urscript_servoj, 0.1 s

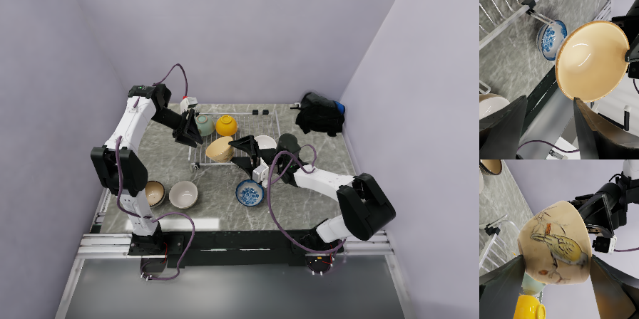R joints 31 86 41 46 -65 -73, 266 13 243, -10 100 0, 27 2 96, 73. L joints -6 111 111 -88 53 10, 321 145 238, -6 -80 -60, -25 -57 78, 54. Camera -123 9 855, 51 -2 -86, -2 -100 2
servoj([0.5346, 1.5003, 0.7077, 0.8056, -1.1258, -1.2766]) # right
rq_move(40) # right
servoj([-0.1107, 1.9457, 1.9295, -1.5307, 0.9259, 0.1673]) # left
rq_move(95) # left

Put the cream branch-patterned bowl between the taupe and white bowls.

rq_move(106) # right
servoj([-0.1765, 1.9303, 1.9021, -1.4331, 0.8766, 0.0775]) # left
rq_move(94) # left
